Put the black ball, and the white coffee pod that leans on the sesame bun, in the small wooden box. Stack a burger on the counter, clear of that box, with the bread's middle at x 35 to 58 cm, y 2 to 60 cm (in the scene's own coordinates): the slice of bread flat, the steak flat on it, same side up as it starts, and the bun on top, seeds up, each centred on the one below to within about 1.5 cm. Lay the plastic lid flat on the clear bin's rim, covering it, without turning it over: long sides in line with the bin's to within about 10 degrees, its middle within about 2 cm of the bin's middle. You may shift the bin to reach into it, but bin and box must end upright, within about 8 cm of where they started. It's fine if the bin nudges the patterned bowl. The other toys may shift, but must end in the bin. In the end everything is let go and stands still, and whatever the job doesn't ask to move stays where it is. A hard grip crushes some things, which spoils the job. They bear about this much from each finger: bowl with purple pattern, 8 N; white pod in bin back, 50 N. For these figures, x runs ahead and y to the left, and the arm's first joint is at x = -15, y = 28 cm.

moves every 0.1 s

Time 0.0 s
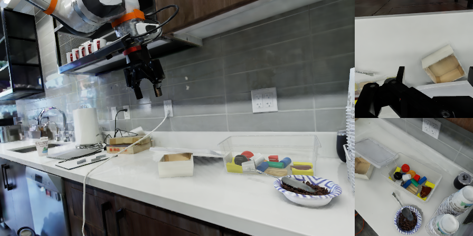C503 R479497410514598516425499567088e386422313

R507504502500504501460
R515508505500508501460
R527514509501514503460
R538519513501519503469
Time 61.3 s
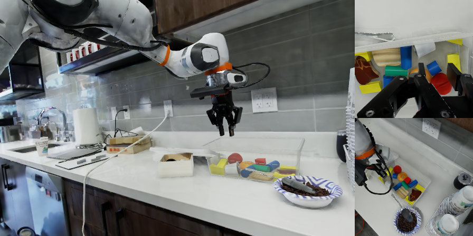C503 R541534436506600504430501571037e439446367

R533500488500492501500
R534501488500492501500
R536500487500491501500
R531500490500492501500
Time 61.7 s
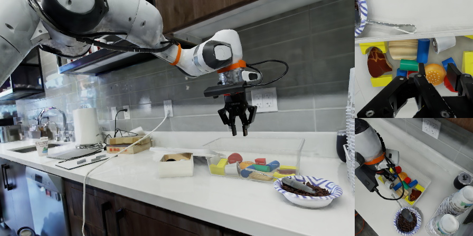C503 R553534430506600504424502565037e446451366

R528500491500493501500
R524500493500494501500
R521500495500494501500
R519500496500495502500
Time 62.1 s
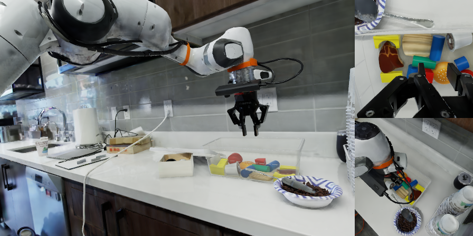C503 R560534427507600504422503562037e450456366

R516500496500495502500
R514499497501496501500
R512499498501496501500
R510499498501497501500
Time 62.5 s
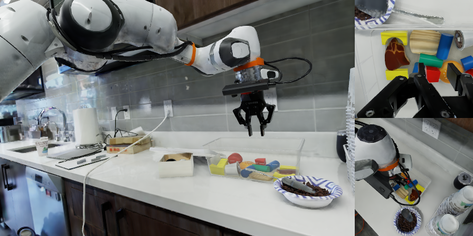C503 R565534425506600504419503559037e454461366

R508499498500497501500
R508499497500497501500
R506499498500497502500
R504499499
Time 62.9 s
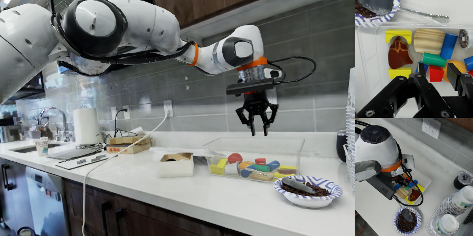C503 R567534424506600504418503558037e456463366

R502499500
hold
hold
hold
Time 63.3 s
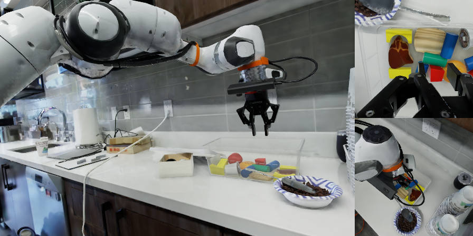C503 R567534424506600504418502557037e457465366

hold
hold
hold
hold
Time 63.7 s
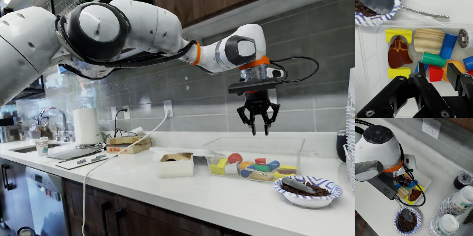C503 R567534424505600505417501556037e457466366

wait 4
R498512501496504498500
R497525503492507497500
R497539503490509497500
R500548500489508496500
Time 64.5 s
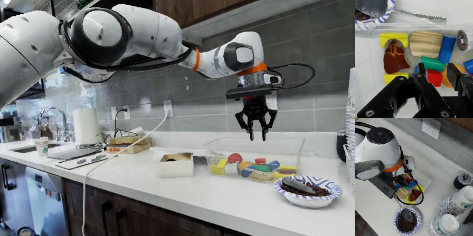C503 R566538426504600502419502559037e457467367

R504545498490507495500
R509545495493505494500
R511544493495504494500
R511538491496503495500
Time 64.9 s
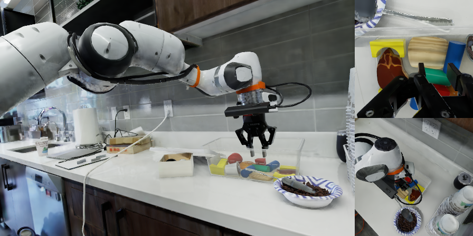C503 R565553427504600496421505561037e458473370

R509536491497503495500
R508534492497503495500
R507530493497503496500
R506526494498502496500
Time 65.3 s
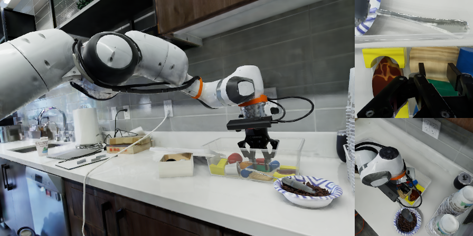C503 R566565425504600495422506562037e459478371

R506522495498502496500
R506519496498502496500
R504515496498502496500
R503517497498502496500
R502517498498502496500
R501517499498502496500
R499517500498502496500
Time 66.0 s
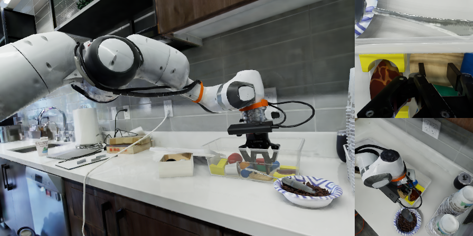C503 R567568425505600495422507562037e460479371

R498517500498502496500
R497517501498502497500
R495517501498502497500
R494517502498502497500
R493517503498502497500
R491517503498502497500
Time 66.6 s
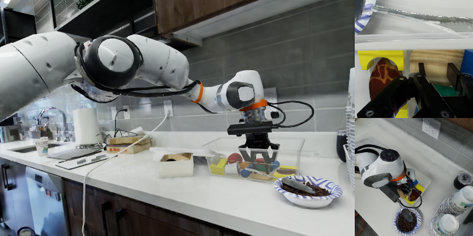C503 R567568426505600495422507562037e460479372

R490517504498502497500
R489517504498502497500
R488517504498502498500
R488517502498502498500
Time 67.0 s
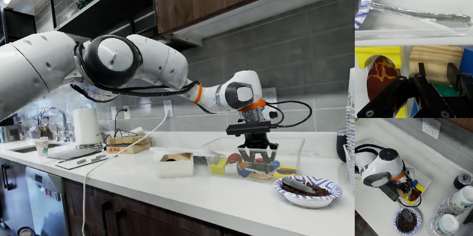C503 R566568427506600495422508562037e459479372

R489517501498502498500
R490517500498502498500
R490517500498502498500
R490517500497502498500
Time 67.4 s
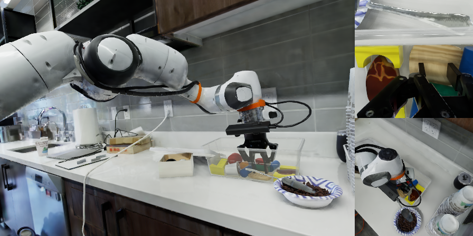C503 R566568427507600495422508562037e459478372

R490517500497502498500
R490517500497502499500
R490517500498502499500
R490517499498502499500
R490517499498502499500
R495509499498502499500
R500500499498502499500
R500499500502501501500
R499497500506500503500
R498497501508499504500
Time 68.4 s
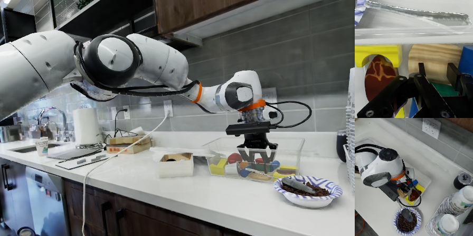C503 R566568428505600498422506562037e459478371

R497497501508498504500
R493496503506499502500
R490496506503499501500
R486496509
